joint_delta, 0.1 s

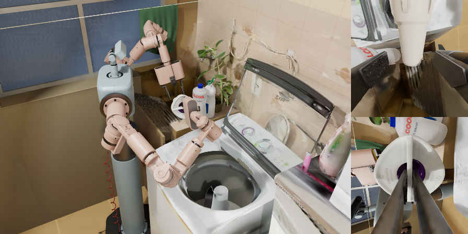R joints -27 35 55 -102 134 78 39, 355 -198 723, -8 93 -35, 12 -34 -93, 7. L joints -52 103 2 -76 -129 77 -6, 333 -35 709, 24 -22 -95, -97 -15 -21, 81. Camera 115 -1554 1603, 11 82 -56, 99 -14 0

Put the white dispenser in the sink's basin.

R500500500500500500500493 L504512503509502496499501
